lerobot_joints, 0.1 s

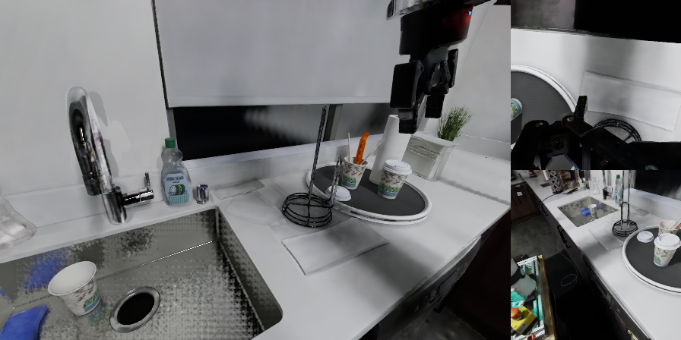R joints 4 -12 17 -114 -7 93 10, 436 130 347, -11 -23 -97, -20 96 -21, 88. Camera 230 516 406, 84 -36 -42, -37 -93 5
{"j1.pos": 4.2, "j2.pos": -11.8, "j3.pos": 16.7, "j4.pos": -113.8, "j5.pos": -7.4, "j6.pos": 92.7, "j7.pos": 10.1, "grip.pos": 100}

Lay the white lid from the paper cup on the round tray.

{"j1.pos": 3.7, "j2.pos": -11.6, "j3.pos": 16.1, "j4.pos": -114.0, "j5.pos": -7.4, "j6.pos": 93.4, "j7.pos": 10.1, "grip.pos": 100}
